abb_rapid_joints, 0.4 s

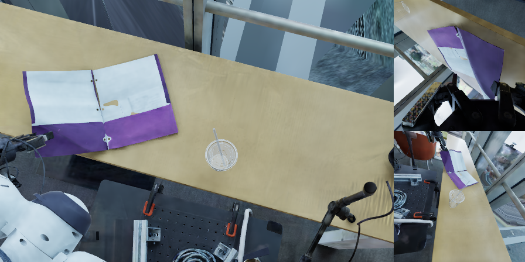R joints 64 43 7 -95 -59 102 87, 386 500 134, 66 -48 -58, -1 76 -64, 62. Camera 177 -35 1422, 26 7 -96, 28 -96 0
MoveAbsJ [64.2,42.6,7.2,-94.6,-59.1,102.0,86.8], vmax, fine, tool0;
g_MoveTo 61.7;

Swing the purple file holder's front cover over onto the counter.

MoveAbsJ [64.9,51.8,8.6,-85.6,-56.7,100.4,84.7], vmax, fine, tool0;
g_MoveTo 61.5;
